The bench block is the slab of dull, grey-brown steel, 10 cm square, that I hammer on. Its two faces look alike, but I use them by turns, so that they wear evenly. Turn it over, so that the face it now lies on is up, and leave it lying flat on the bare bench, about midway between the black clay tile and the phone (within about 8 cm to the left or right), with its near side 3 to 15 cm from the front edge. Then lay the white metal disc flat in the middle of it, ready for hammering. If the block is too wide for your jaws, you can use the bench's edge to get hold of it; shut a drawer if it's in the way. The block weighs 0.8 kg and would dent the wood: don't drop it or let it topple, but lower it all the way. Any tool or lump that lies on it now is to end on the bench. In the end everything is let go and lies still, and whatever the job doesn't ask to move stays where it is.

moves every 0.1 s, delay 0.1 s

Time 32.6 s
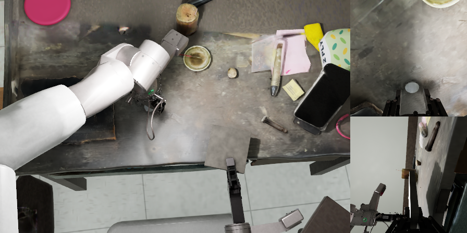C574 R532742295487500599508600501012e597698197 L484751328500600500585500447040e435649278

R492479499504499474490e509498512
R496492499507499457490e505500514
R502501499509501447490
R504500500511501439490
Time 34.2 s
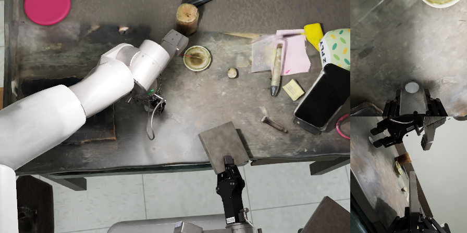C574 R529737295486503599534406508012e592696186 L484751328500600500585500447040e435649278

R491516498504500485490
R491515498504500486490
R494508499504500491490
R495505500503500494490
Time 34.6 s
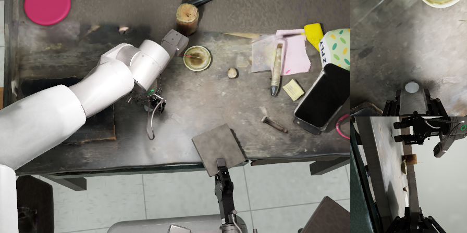C574 R526744295486503599511401505012e589699189 L484751328500600500585500447040e435649278

R496505500504500493490
R496506499503500494490
R496503499503500496490
R497501499503500498490
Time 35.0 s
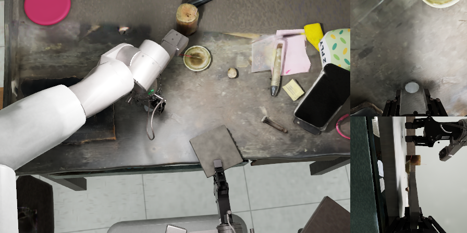C574 R525748295487503599502400504012e587700191 L484751328500600500585500447040e435649278

R498502499
R498502499
R498502499
R500500500
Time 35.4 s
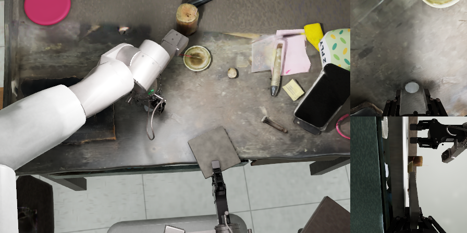C574 R524751295487503599500400503012e585701191 L484751328500600500585500447040e435649278

R500497500
R500495500
R500495500
R500495499
R500495499
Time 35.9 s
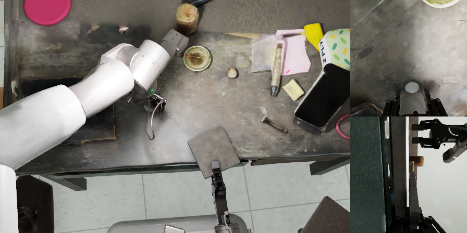C574 R524751295487503599500400503012e584701191 L484751328500600500585500447040e435649278

R500497500
hold
hold
hold
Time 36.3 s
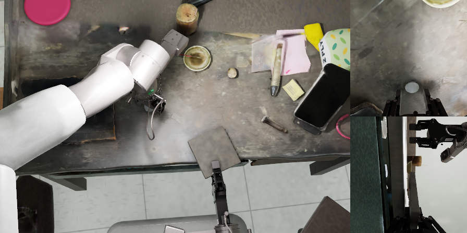C574 R524750295487501599501400501012e584701191 L484751328500600500585500447040e435649278

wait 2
R500502499
R500505498
R499506498
R500505500
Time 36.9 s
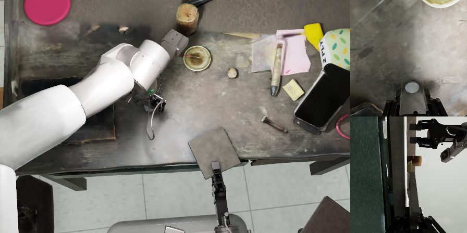C574 R524751294487501599501400501012e584702192 L484751328500600500585500447040e435649278

R500504501
R500505501
R500505500
R501505500
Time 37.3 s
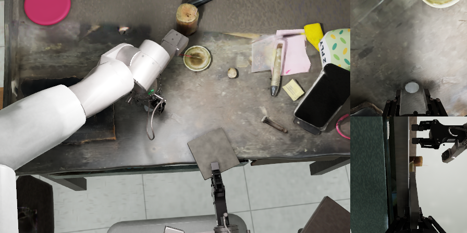C574 R524753294487500599501400500012e583702192 L484751328500600500585500447040e435649278

R501506500
R501508500
R501508500
R501507499
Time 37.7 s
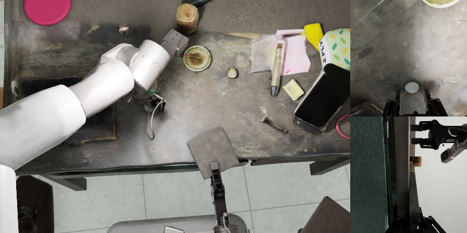C574 R524753294487499599501400499012e582702192 L484751328500600500585500447040e435649278

R502507499
R502507499
R502507499
R502507499
R500500500500500500490
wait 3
L500503500
L500506499
L499507498
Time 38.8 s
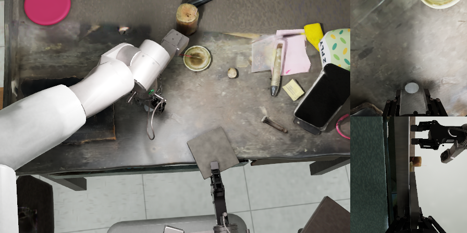C574 R524753295487499599501400499012e582702193 L484751328500600500585500447040e435649278

L499508496
L499509496e504496501
L499510496e505495502
L497505500
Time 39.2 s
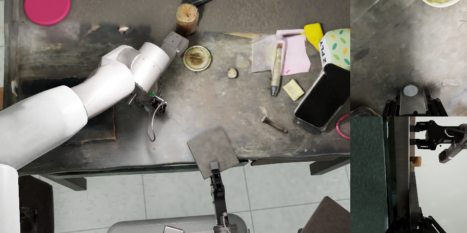C574 R524753295487499599501400499012e582702193 L484753328501600500585499447040e436649278

L500500500
L500500500
hold
hold
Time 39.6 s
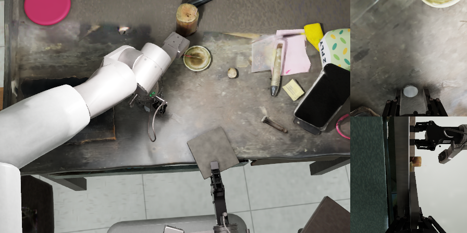C574 R524753295487499599501400499012e582702193 L485754328500600500585500448040e437648278

L499501500500500500494
L499503500500500500494
L499503500500500500487
L499502499500500500487
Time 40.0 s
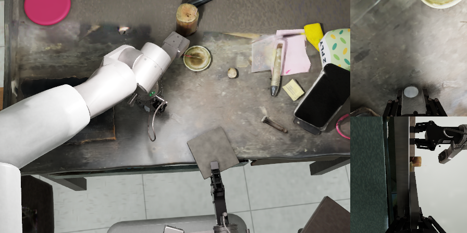C574 R524753295487499599501400499012e582702193 L484754328500600500585500447033e437648278

L500502498500500500487
L500502498500500500487
L499502499499500500487
L499502499499500500494
